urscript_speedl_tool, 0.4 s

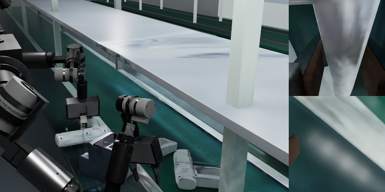R 10 663 1050, 24 96 11, 87 -16 -47, 74. L -278 674 1487, -9 94 32, -96 0 -28, 21. Camera 730, 0 33 94, 100 0 0

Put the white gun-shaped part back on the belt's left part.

speedl(in_tool([0.000, 0.000, 0.000, 0.00, 0.00, 0.00]), a=5) # right
rq_move(0) # right
speedl(in_tool([-0.006, -0.002, -0.018, 0.00, 0.00, 0.00]), a=5) # left
rq_move(255) # left
